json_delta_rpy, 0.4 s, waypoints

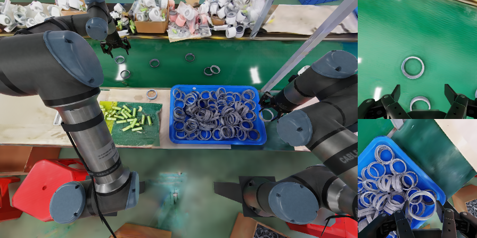R 326 -369 156, 0 0 -100, -71 -71 -1, 57. L 740 352 58, 0 0 -100, 26 -97 0, 87. Camera 67 8 756, 37 0 -93, 0 -100 0

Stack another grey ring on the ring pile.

{"right": {"rotation": {"roll": 0.0, "pitch": -0.1, "yaw": 0.0}, "grip": 0.20}, "left": {"position": {"x": 21.5, "y": 25.2, "z": -30.5}, "rotation": {"roll": 0.1, "pitch": -0.1, "yaw": 0.0}}}
